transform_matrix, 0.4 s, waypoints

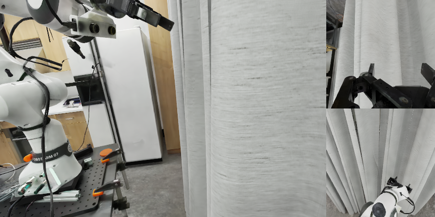R 438 -259 513, 69 -44 -58, 54 84 0, 88. Camera 338 -630 448, 16 94 -30, 97 -21 -15
matrix: -0.484 0.545 0.685 0.438 0.316 0.839 -0.444 -0.259 -0.816 0.002 -0.578 0.513; gripper: 0.088

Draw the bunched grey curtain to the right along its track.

done
